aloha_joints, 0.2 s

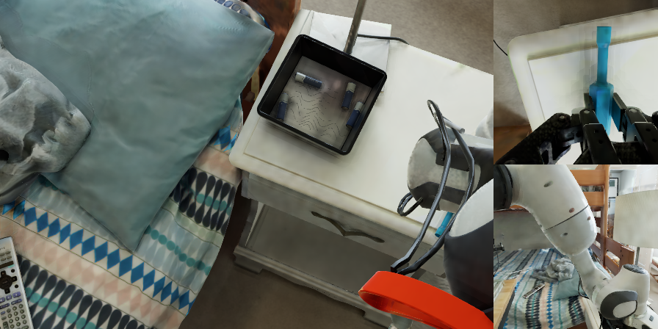R joints -36 59 18 -98 -36 153 19, 598 -179 167, 1 -1 -100, 20 98 0, 23. Camera 135 13 1123, 38 15 -91, 36 -93 0
[-0.626, 1.038, 0.307, -1.708, -0.635, 2.673, 0.333, 0.26]

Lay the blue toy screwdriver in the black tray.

[-0.665, 0.902, 0.364, -1.810, -0.610, 2.620, 0.333, 0.00]
